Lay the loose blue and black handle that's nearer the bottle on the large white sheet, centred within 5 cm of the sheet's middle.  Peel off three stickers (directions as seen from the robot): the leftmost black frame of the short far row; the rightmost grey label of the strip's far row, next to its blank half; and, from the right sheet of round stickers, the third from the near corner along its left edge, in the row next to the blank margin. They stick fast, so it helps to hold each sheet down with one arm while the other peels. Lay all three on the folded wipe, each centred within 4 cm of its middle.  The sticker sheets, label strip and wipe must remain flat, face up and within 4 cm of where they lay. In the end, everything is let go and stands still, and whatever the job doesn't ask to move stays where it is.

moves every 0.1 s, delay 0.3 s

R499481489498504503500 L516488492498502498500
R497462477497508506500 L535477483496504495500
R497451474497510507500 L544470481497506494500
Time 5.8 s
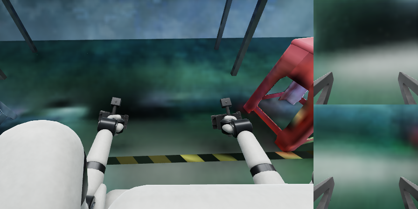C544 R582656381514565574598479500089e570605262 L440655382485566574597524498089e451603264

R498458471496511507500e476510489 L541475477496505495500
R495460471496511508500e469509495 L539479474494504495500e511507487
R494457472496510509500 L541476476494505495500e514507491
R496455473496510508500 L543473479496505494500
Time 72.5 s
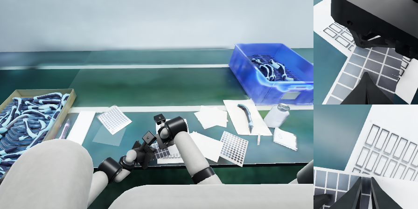C543 R511662353483592534590500544012e551606266 L502661343561558554565502424000e437594245

R506480508 L498503498
R510477513 L498503498
R508483512 L499503498
R503491507 L499502498
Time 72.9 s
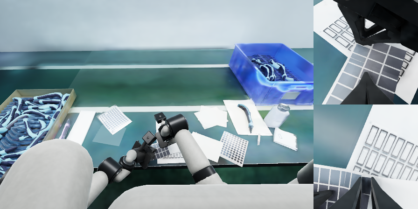C543 R511658353482593533590501544012e551605267 L502661343561558554565501424000e437594245

R502496503 L499502498
R502497502 L499502498
R501497502 L499502499
R501497502 L499502498
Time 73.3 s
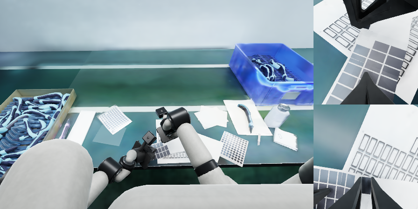C543 R513654356483592534589500545012e553604270 L502661343561558554565501424000e437594245

R501498501 L499502498
R501498501 L499502498
L499502498
L499502498
L499502498
L499502498
L499502498
R515499501501503500500 L500494499
R530499501502506500500 L500485499
R538501500502507500500 L501478499
R522505495500503500500 L503482501
R521503496500503500500 L512486507
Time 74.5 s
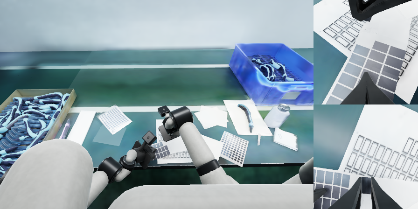C543 R520651358485591538592499540012e555605269 L501661341561560552565501424000e436594245

R528501498501505501500 L522489509
R537501499502507500500 L530486510
R522504497501504500500 L519486512503499499500
R519503496500503501500 L519489512
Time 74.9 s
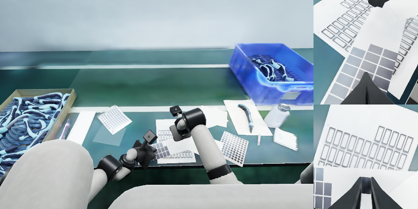C543 R531652358487591540594498534012e559607265 L505658340561561550564499423000e436593246

R527500499501505502500 L526492511
R538500501502507500500 L533489513
R520503498501503500500 L521488512502500498500
R518502498501503500500 L508492510
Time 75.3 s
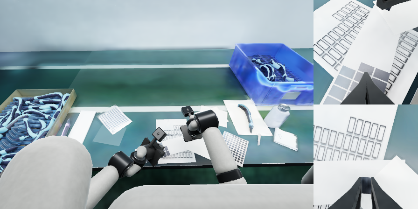C543 R543652358490590542596498526012e563608262 L514657343561561551565500424000e441596249

R527501499502505501500 L503499506
R537501500503507500500 L504502504
R520502498501503500500 L505496505503500499500
R518502498501503501500e509500495 L504496504
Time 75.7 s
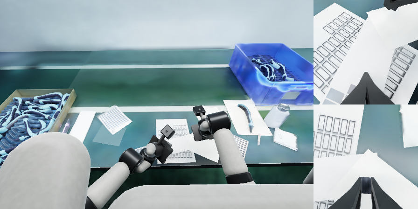C543 R555652358493589545598498519012e566608260 L519658345560561551565499424000e445599251

R527500500502505501500 L502499504
R541500500503507498500 L501502503
R522501499501504499500 L502498504
R519502498501504501500 L502497504
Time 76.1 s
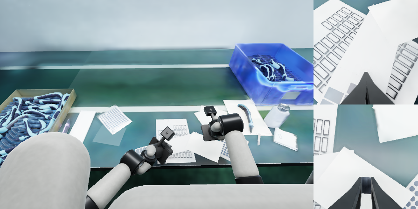C543 R566652359495588547599499512012e569609258 L519660345560561552565501424000e446599251

R526501500502505501500 L501500503
R536501500502506500500 L500503503
R519501499501503501500 L499502502
R521502499501504501500 L499500501
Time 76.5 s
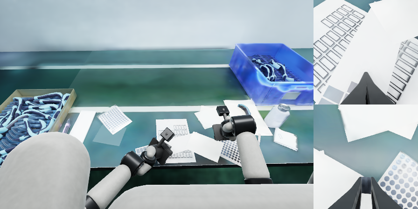C543 R579652359501587550600497503012e571609257 L519661346561560553565501424000e447600252

R527503500502505501500 L499499501
R537503499502507500500 L499498501
R519503500501503501500 L499498501
R520503500500503500500 L501490501
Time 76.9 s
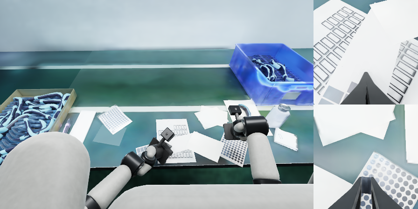C543 R591651359504585552600498496012e573608256 L520661347561559553565502424000e447600252

R527502501501505501500 L503481501
R537500502502507500500 L504476501
R521500503502503500500 L505479502
R519501502502503500500 L513485501501503498500
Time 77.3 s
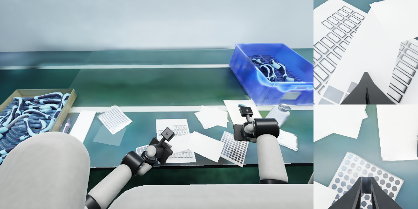C543 R602652358507585552599499489012e574608257 L519660346560561552565501424000e447600252

R528501501502505501500 L520488499501506499500
R537500501502507500500 L525485500501507499500
R520500503501504500500 L516486504502505499500
R520500503502503501500 L519489503502506499500
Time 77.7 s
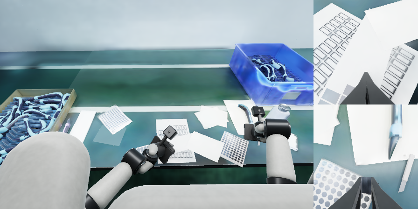C543 R614652359511584554598499481012e576607259 L524656344563560549562500421000e446599252

R529501502502505501500 L527492499501508499500
R538500501502507500500 L535490498501510498500
R521499503502504500500 L523489503502506498500
R520500503501502500500 L521490504502506499500
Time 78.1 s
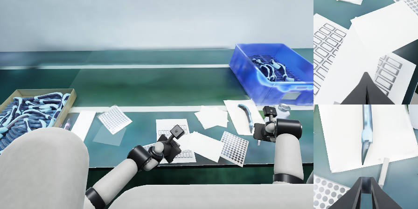C543 R625652359515582555597500474012e577606262 L532655343567561543554500416000e448599256

R528502502501502501500 L528491500501509499500
R539501501501504500500 L535489499501510498500
R524498503 L524487503502506498500
R521500504 L523489502502506498500
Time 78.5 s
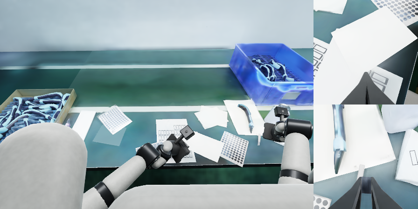C543 R636652360517582555595501469012e580604265 L542655341571561535544500410000e452599261

R528503503 L528491500502509498500
R539502500 L534491498501510498500
R525498502 L525486502502506498500
R522501503 L527487503502507498500
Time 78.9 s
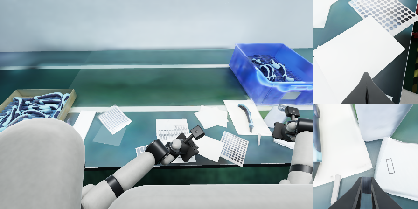C543 R647653360518581555594501467012e586600269 L551655340574562527535499406000e457599266

R525506503 L531492500502510498500
R525508499 L533492498502510498500
R518500501 L523487502502505497500
R508502503 L518490503502502498500
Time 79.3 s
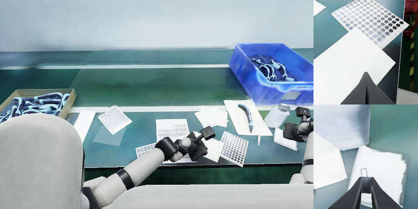C543 R658655361518581555594501467012e592594273 L561655339577562518524499403000e462599271

R502508502 L517496502
R501510500 L516498500
R502507500 L516494501501500497500
R502504501 L514493502501500497500
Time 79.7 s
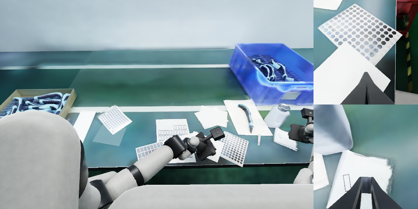C543 R663656361519581556594501467012e595590276 L568656339577562515519500402000e468599274

R501504501 L511495501
R500506501 L510495501
R500506501 L511495501
R500505501 L511495502
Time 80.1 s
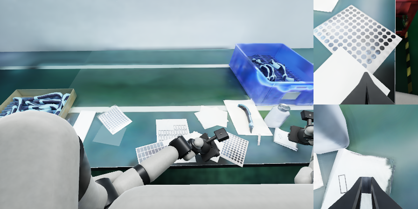C543 R664658361519581556594501467012e596589278 L572656338578561514518499402000e471599275

R500503501 L509494502
R500502501500500499514 L506492502
R499502501500500499513 L504492502
R499502500500499499509 L504492502
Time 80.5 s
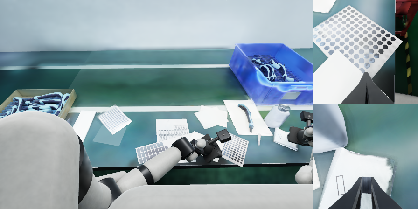C543 R664660361518581556594502467012e596588279 L575657338578561514518499402000e473599275

R499502500 L504493503
R498503500 L504492503
L503494502
R500502499 L501497501
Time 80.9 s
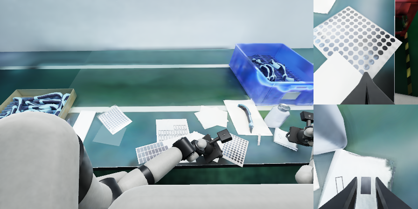C543 R664660362519580557594501467025e596588279 L575657338578561514518499402000e474599275

L501498501
L500498500
L500498500
hold
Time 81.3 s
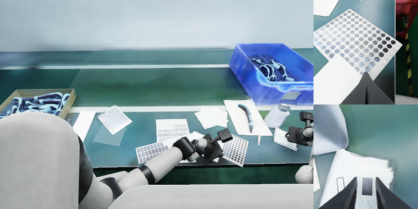C543 R664660361518581556595501468025e596588279 L575656338579560515518500402000e474599275

hold
hold
R498485499
R497471498
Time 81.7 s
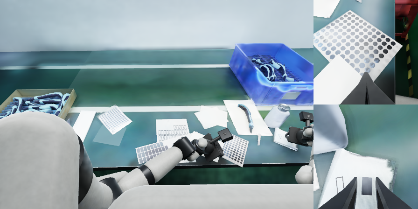C543 R664660361519580556595501468025e596589278 L576656339579560515519500402000e474599275

R485476492
R473490484
R474504482498501503500
R471509482498501503500
R470501483
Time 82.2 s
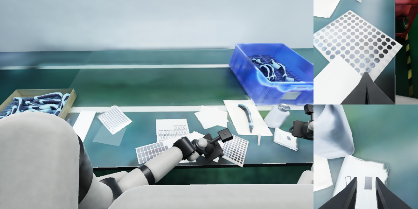C543 R661648360521579558595498468025e594594272 L576656339579560515519500402000e474599275

R469499484
R468505479497496501500
R467504479495491501500
R468502482494489501500
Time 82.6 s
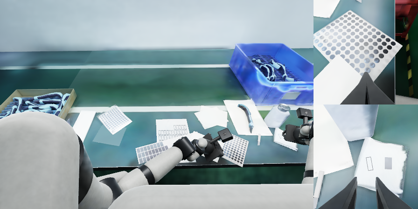C543 R648649354519580557595500468025e588601262 L576656339579560515519500402000e474599275

R472499482494489500500
R469498482494489500500
R470500482495490501500
R470501482495489501500 L503503499
